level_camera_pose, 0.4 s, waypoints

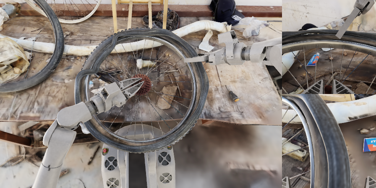R 274 603 484, -55 69 47, 80 29 52, 99. L -7 581 327, 74 28 61, 58 17 -79, 10. Base. Camera 760, 0 91 41, 100 0 0
R568651371445569547580529552099 L498645332574528561558517421010 B500500500

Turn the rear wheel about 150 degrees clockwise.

R567654372445570546580529552083 L498645332574528561558517421003
